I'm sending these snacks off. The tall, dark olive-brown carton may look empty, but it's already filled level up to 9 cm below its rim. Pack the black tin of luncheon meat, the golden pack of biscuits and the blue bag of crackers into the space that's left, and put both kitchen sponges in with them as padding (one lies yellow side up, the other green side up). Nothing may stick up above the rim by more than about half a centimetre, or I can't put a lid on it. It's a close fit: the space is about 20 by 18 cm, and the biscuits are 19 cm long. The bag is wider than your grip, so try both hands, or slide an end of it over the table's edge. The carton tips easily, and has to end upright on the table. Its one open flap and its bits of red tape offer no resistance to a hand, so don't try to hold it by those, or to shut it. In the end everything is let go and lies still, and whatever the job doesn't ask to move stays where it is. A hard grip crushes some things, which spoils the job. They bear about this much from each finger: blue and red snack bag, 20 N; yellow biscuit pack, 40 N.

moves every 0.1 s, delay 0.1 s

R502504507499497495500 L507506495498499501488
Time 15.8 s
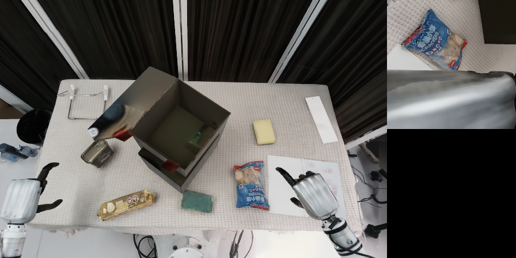C568 R574672274456585528449450570102e618601213 L406670273545576546501448585099e380604198

R504509515499494490500 L514512490495497502487
R507513523499492484500 L519517486492496501495
R507515527498491480500 L518517485492495502500
R508517532499491478500 L519518485491494502500
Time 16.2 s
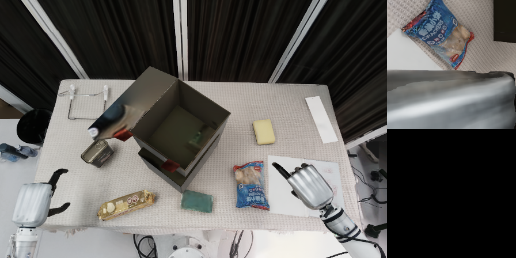C568 R575677281470593523434463565102e616598219 L412675269539582542499455589090e381607197

R509518534500491477500 L520518485490494501500
R510520535500491476500 L520518485489494501500
R510520536501492476500 L520518484489493501500
R509520537503493476500 L520518485490493500500
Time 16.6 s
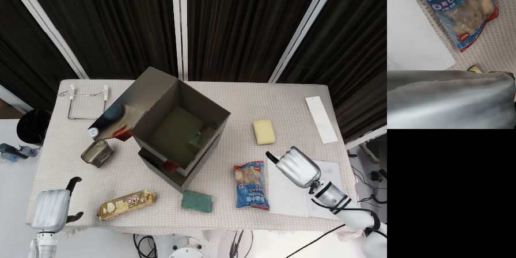C568 R579684296501597523417488555102e611595229 L421683263533589532493468594090e383613195

R507521535503494477500 L519517486490493499500
R506520533503496480500 L517515487490494499500
R506519532504497482500 L516514488491494499500
R505516528504498486500 L514513490493494499500
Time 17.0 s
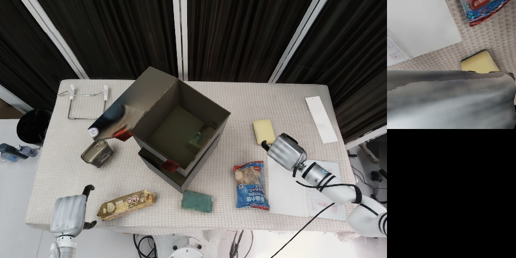C568 R583693311531590531414513549102e605598237 L429690257530593521485483597090e387623193

R504515524503499489500 L513511491494495499500
R501508513501499495500 L507506495496497500500
R498503504 L502502498
hold
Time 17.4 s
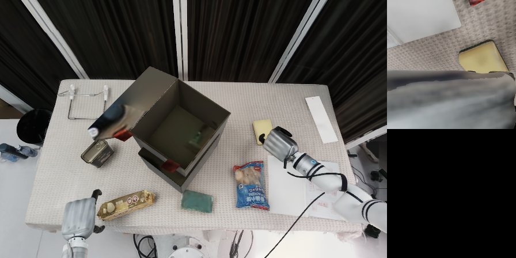C568 R584696316536587532414518549102e603601240 L432692255529594518482487597090e389628193

hold
hold
R498501502 L500502500499500499500
R497500505 L502503501498500499500
R497500506 L503504501497501500500
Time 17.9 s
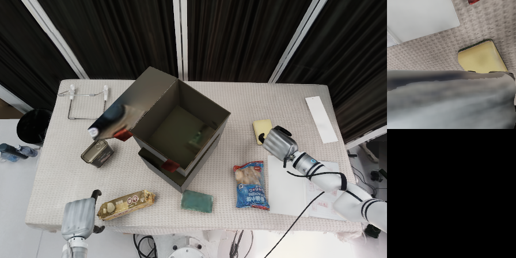C568 R583696318536587532414518548102e602601241 L432693255530594516481489598090e389628193

R497500506 L504504502497502499500
R496501506 L504504502497502499500
R496501506 L503504502
R496500506 L503504501498501500500
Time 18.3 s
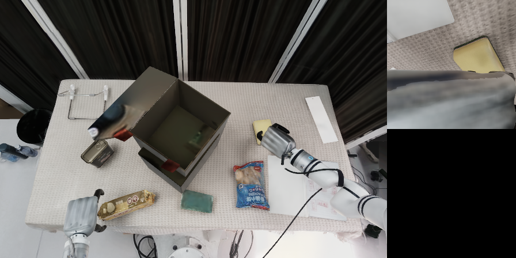C568 R582696319536587532414518548102e601602242 L433694256531594513483492598090e389628195

R496499507 L503505501497501500500
R497499506 L503503501
R498500505 L504502502498501499500
R497500506 L505503502497502499500
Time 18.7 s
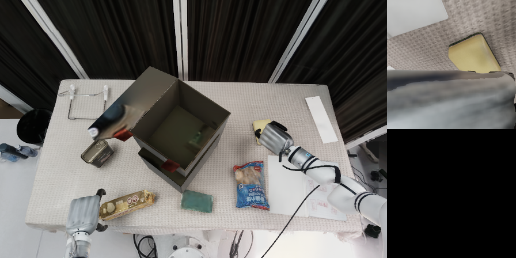C568 R580696322536587532414518548102e599602243 L434696256531595508484497599090e389628197

R496500507 L505503502497502500500
R496500507 L504503502497501500500
R497500507 L505503502497501499500
R496500507 L505503502497502499500
